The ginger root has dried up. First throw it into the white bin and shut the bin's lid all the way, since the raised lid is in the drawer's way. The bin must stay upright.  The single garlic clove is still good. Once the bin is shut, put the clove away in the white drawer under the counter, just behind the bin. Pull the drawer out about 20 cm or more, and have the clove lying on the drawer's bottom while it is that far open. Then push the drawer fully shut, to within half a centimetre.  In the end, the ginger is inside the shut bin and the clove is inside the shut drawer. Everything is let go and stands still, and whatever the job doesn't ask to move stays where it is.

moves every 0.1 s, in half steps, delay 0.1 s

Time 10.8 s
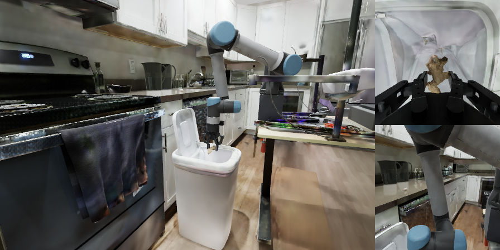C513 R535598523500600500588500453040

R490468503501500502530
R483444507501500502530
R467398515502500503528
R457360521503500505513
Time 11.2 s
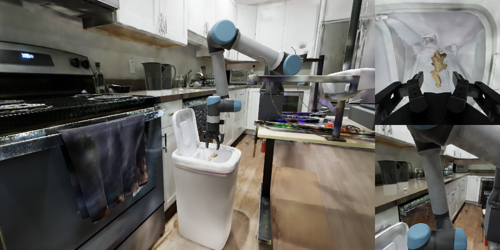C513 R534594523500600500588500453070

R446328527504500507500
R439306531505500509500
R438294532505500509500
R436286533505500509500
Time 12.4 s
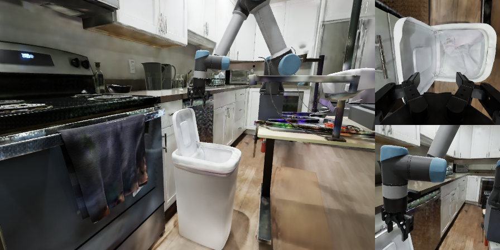C513 R510532536491599505588510453070

R376514566503500505500
R398562555
R432592538
R456608524
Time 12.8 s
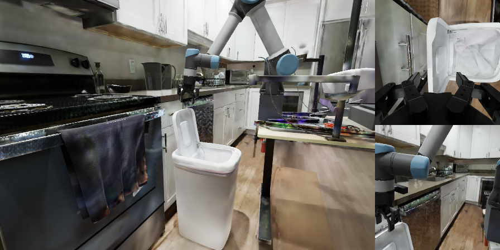C513 R495531544488599506588513454070

R483600507
R505588497
R539560479501500502500
R565538464502500503500
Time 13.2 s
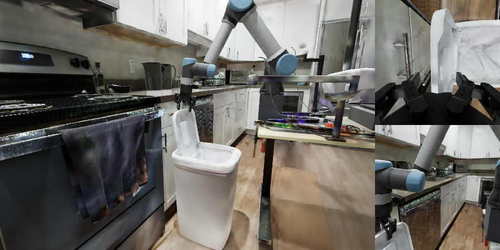C513 R492543546488599506588514454070

R592522451503498505500
R609514441503498505500
R624516431504498507500
R636520427505500509500
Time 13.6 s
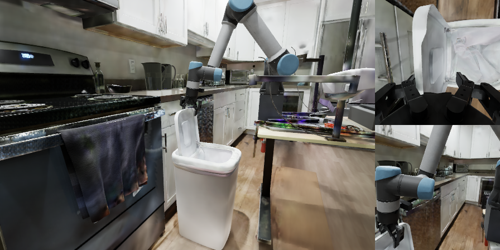C513 R502547541487599507587515454070

R643534423505500509500
R648548420503500510500
R648568420503500510500
R645586424505500509500
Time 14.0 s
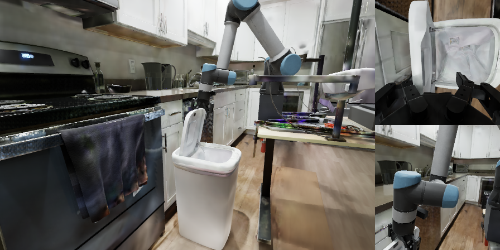C513 R518551532483598509587519454070

R637602429504500507500
R626612435504500507500
R612622441
R601628447
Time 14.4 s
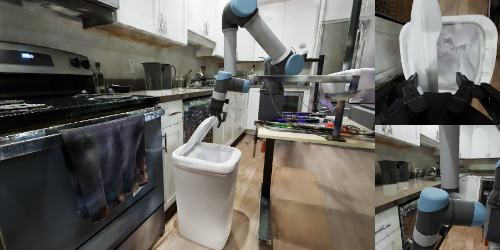C513 R536565522480597511586523454070

R586628456
R575626463
R562618468
R554610470
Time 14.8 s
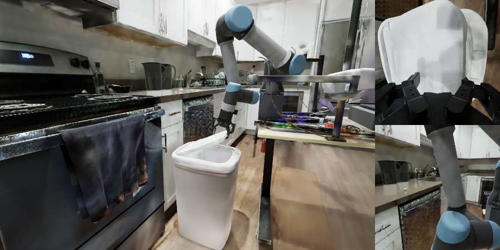C513 R546580517479597511586524454070

R553584471
R554562470
R542538477
R529522483
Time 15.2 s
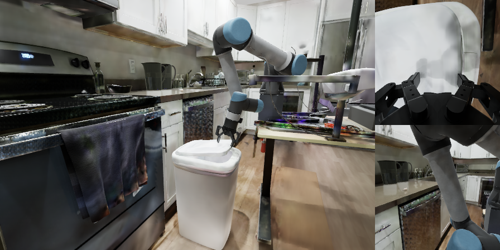C513 R552589514479597511586524454070

R517512490
R508506493
R504504495
R502502496
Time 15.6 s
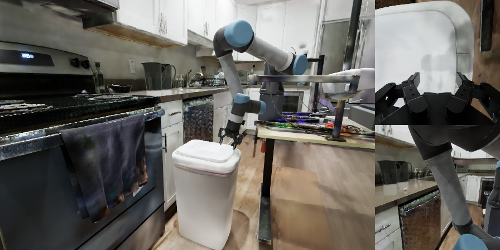C513 R554591513479597511586524454070

hold
hold
hold
hold
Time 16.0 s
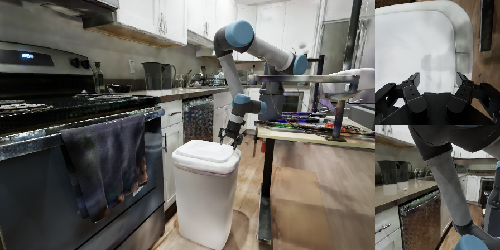C513 R555591512479597511586524455070

R490476506503500505500
R479452512505500509500
R453418527510500517500
R429388542512500525500
R397378561517502532492
R372376578519502535492
